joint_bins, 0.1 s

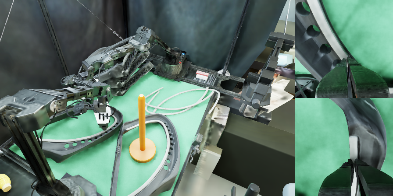R joints -20 46 -44 -5 79 57, 207 80 82, 15 11 -98, 26 -96 -7, 0. L joints 10 7 26 7 65 -125, 73 156 59, 9 15 -98, 66 -75 -6, 0. Camera -335 523 723, 34 -65 -68, -89 -47 1

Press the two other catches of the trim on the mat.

128 128 128 128 128 128 0 130 120 130 128 134 131 0
